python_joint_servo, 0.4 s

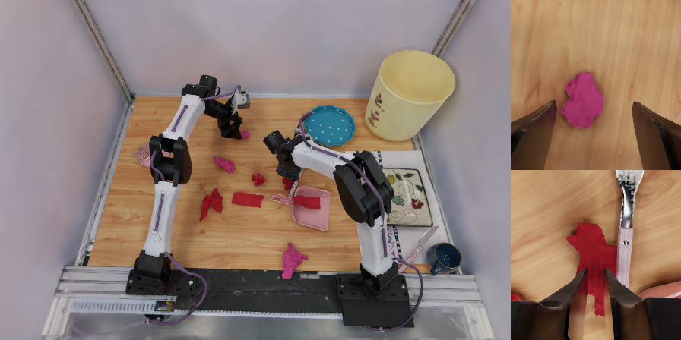R joints 37 120 85 -41 23 58, 363 -80 28, 41 -18 -89, -41 -91 0, 17. L joints -10 153 145 -62 47 61, 536 103 71, 10 -76 -65, -99 -16 2, 73. Camera -166 12 966, 51 3 -86, 2 -100 -2
right.servo_j([0.653, 2.087, 1.480, -0.714, 0.400, 1.020])
right.gripper.move(0.017)
left.servo_j([-0.179, 2.665, 2.539, -1.080, 0.812, 1.071])
left.gripper.move(0.073)

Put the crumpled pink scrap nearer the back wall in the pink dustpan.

right.servo_j([0.674, 2.229, 1.659, -0.794, 0.383, 1.056])
right.gripper.move(0.000)
left.servo_j([-0.179, 2.659, 2.532, -1.080, 0.810, 1.071])
left.gripper.move(0.074)
